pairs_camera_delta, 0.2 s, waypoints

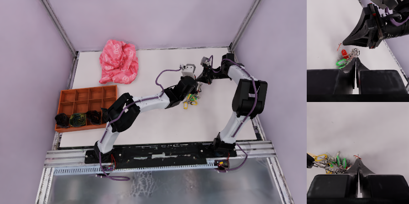R 265 -137 1020, -84 -1 55, 30 -84 44, 2. L 237 -102 940, 57 -54 61, 79 18 -58, 2. Camera 947, 0 -47 -89

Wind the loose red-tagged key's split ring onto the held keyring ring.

R: position x=+4 y=-5 z=+2 rotation rx=+1.5 ry=+0.8 rz=-0.4 grip=-2 | L: position x=-6 y=-3 z=-47 rotation rx=+3.2 ry=-5.6 rz=+12.0 grip=-2
